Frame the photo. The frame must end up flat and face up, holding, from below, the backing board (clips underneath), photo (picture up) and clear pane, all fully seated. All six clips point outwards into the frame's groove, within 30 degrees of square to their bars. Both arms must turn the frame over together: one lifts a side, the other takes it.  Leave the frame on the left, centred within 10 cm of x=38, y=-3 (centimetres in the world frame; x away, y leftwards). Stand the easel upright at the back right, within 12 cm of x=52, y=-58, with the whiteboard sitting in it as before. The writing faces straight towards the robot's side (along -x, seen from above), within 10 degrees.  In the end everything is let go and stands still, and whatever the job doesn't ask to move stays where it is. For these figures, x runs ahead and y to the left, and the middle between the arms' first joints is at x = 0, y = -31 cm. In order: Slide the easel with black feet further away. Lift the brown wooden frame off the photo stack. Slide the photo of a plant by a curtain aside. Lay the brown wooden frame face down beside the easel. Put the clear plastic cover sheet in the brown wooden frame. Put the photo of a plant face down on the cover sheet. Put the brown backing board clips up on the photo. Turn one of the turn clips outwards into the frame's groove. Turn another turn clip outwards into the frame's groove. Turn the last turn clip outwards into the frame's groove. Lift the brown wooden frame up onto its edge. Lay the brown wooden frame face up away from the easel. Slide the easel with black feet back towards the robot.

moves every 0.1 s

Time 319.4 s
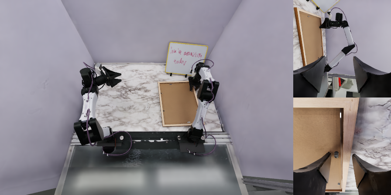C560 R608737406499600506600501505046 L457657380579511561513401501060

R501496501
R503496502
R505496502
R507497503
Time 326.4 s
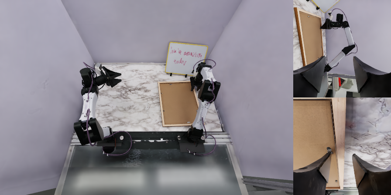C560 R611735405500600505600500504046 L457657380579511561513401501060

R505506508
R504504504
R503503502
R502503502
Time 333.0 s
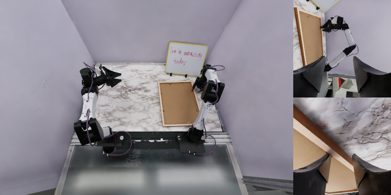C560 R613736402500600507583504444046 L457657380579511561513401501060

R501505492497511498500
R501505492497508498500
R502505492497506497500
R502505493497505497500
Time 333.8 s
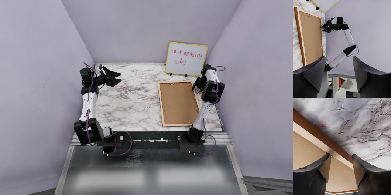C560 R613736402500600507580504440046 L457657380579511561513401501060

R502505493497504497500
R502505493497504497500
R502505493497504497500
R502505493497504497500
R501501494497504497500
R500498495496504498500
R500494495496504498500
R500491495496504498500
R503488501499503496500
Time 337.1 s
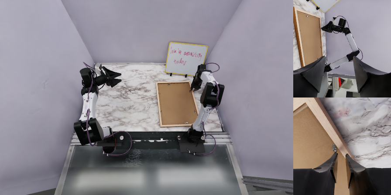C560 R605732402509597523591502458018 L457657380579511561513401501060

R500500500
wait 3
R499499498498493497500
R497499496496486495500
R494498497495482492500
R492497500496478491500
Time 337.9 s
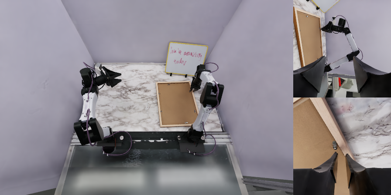C560 R604732400508598520594499465018 L457657380579511561513401501060

R493497503497478489500
R496498505498478488500
R498500505499480488500
R497502504499481488500
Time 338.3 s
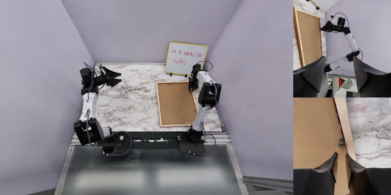C560 R600732400511597520598492484018 L457657380579511561513401501060

R499502504499486491500
R501502503500490493500
R504501504501494495500
R506501505502496495500
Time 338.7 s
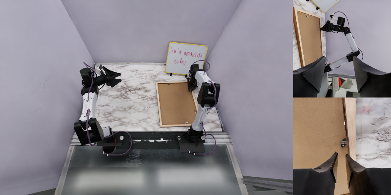C560 R599732400513597520599489492018 L457657380579511561513401501060

R505504505502497495500
R505507505502497496500
R505509504501497496500
R504510505501497496500
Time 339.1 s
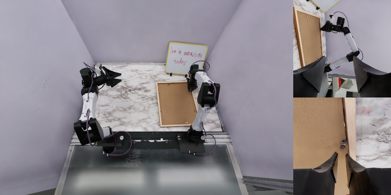C560 R599733401513597520599488492018 L457657380579511561513401501060

R504512504501498496500
R504514503500498496500
R504513502500498496500
R504510503500498497500
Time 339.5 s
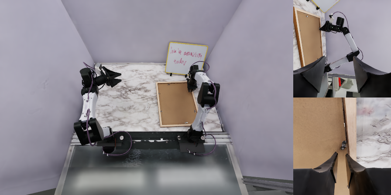C560 R599734401513597520599488492018 L457657380579511561513401501060

R504510503500498497500
R504509503500498497500
R504509503500498497500
R504509502500498497500
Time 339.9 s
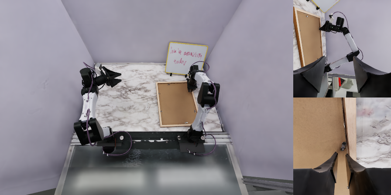C560 R600734401514597521599488492018 L457657380579511561513401501060

R503508502500498497500
R502507501499498497500
R501505501
R500505500
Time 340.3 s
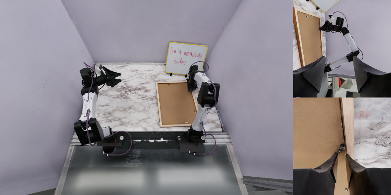C560 R601735401516596522599485493018 L457657380579511561513401501060

R499505500
R499505499
R499504499
hold
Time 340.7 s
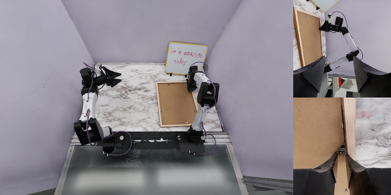C560 R601736401516596521599485494018 L457657380579511561513401501060

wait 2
R500500502500502501500
R500500503499504501500
R501500506500505501500
R502499509500506501500
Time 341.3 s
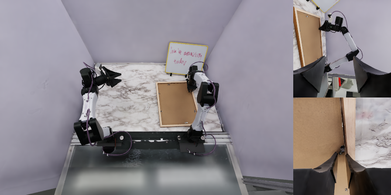C560 R601736402516597520599485494018 L457657380579511561513401501060

R502499509501506501500
R501500507501506501500
R501501504501506500500
R502501503502507500490
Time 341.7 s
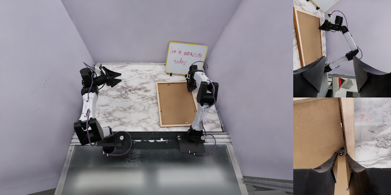C560 R601736403517597519598485491016 L457657380579511561513401501060

R503501504502509500490
R503501504501508500486
R502501504501507501491
R502501504501506501491
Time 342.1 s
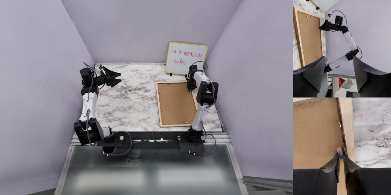C560 R601736403517597519598484490010 L457657380579511561513401501060

R502500504502506501491
R502500504502506501491
R502500504502506501491
R502500504502506501491
R501500503502505501491
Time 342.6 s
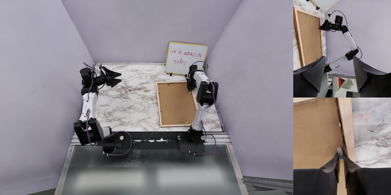C560 R601736403518597518598484488010 L457657380579511561513401501060

R500501503502504501491
R500500503502503501491
R499501503502503501491
R499500503
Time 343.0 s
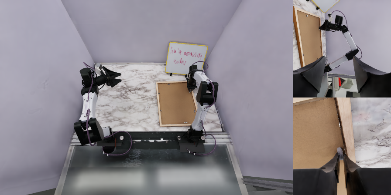C560 R601736403518597518598485486010 L457657380579511561513401501060

R499500503
R500500503
R500500503
R500500503
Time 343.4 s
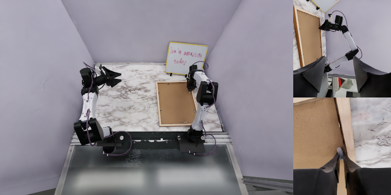C560 R601736403518597518598485485010 L457657380579511561513401501060

R500500503
R500500503
R500500503
R500500503
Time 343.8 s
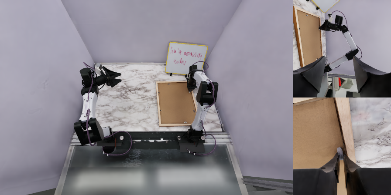C560 R601736403518597518598485484010 L457657380579511561513401501060

R500500502
R500500502501499500514
R500500502501499500505
R500500502
R500501499499496499500
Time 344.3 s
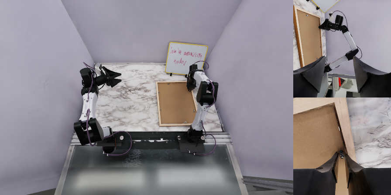C560 R600736406518596522597486480015 L457657380579511561513401501060

R501501493496495499500
R501501492495495499500
R500501491495495499500
R500493488494495499500
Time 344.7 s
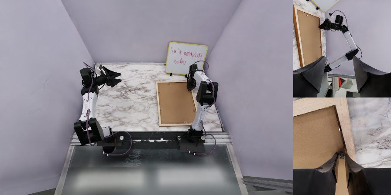C560 R600736406518596523597486481015 L457657380579511561513401501060

R499485484492496499500
R498474487493495500500
R498464493496493500500
R497469495496486501500
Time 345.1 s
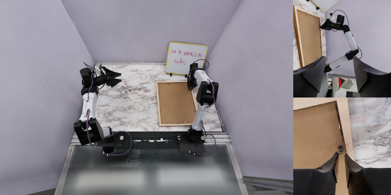C560 R601732406517596521598486486015 L457657380579511561513401501060

R496477492495480501500
R496485488493475502494
R496487488493472502494
R496486490493471503495
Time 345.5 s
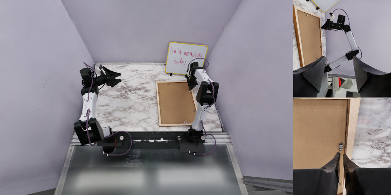C560 R600731404511598519599488508008 L457657380579511561513401501060

R497486491494471503500
R497486492494470503500
R498488491494470503500
R498489491493470503494
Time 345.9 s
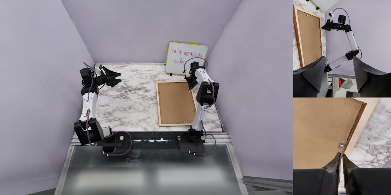C560 R599729404504598517593490535004 L457657380579511561513401501060

R498490491493471503494
R498492491492471503500
R497492489492471503500
R498492490492471503500
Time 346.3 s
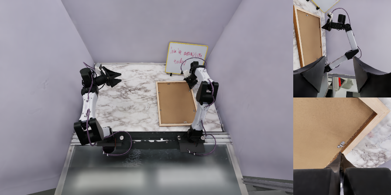C560 R599729404498599513581494559000 L457657380579511561513401501060

R498491491493470503500
R499491491494470502500
R499492490495470501500
R499492490495470500500
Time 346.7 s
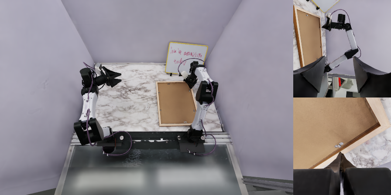C560 R599729405495599510562496579000 L457657380579511561513401501060

R498492490496470500500
R497492489496470500500
R495493489496469500500
R495493487495469499500
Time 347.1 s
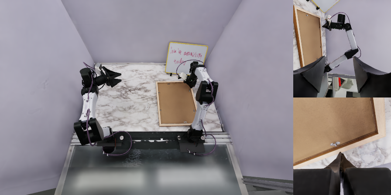C560 R600729406495600508539494592000 L457657380579511561513401501060

R494493484495469499500
R495493483494469499500
R495492483495469499500
R494488486497469498500
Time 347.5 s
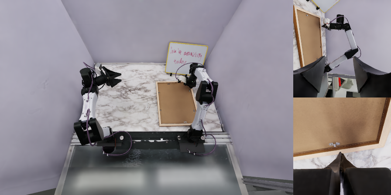C560 R600731405494600504513497599000 L457657380579511561513401501060

R494487487497469498500
R494487487498473498500
R494486489500477498500
R494488487499482498500
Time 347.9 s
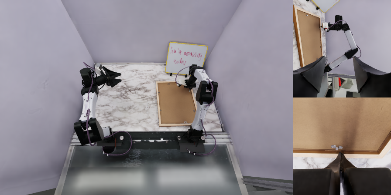C560 R600734404494600500490499599000 L457657380579511561513401501060

R494487489500487498500
R495486491501491498500
R495487490500494499500
R495485490500496499500
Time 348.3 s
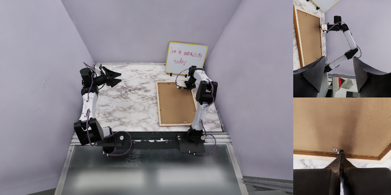C560 R600736403495600499483500598000 L457657380579511561513401501060

R495484491
R495484491
R495483491
R495483491
R495483490
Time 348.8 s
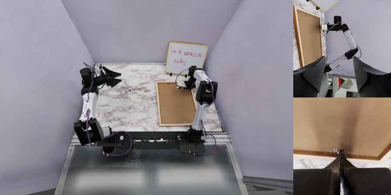C560 R600735403495600499482500598000 L457657380579511561513401501060

R496484491
R498487492
R500493493
R500500494
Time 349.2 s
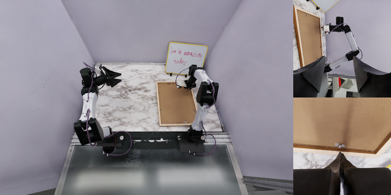C560 R599731402495600501480498598000 L457657380579511561513401501060

R500504495
R500504498
R500504499
R500503500
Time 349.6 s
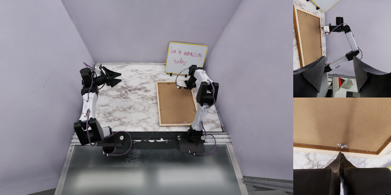C560 R599731401495600500480500598000 L457657380579511561513401501060

R500503500
R500503500
R500503500
R500503500
R500503500
R500503500
R500503500
R500503501
R499507502500501500500
R497510503501502500500
R497513503
R497515504
R498513505
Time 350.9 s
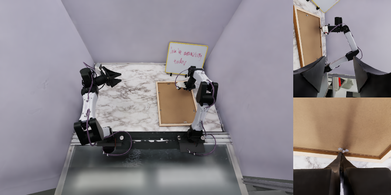C560 R598734400495600499480500598000 L457657380579511561513401501060

R499512505
R500511504501503500500
R500511503
R500509504
